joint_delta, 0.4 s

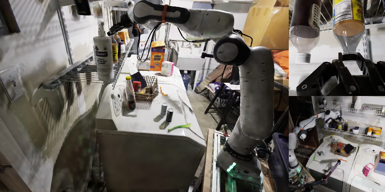R joints -12 22 4 -69 20 144 -27, 845 -95 491, 81 12 -57, -15 99 0, 31. Camera 265 658 630, 34 -78 -53, -90 -43 6

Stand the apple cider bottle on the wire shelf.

R501503497505496491503522
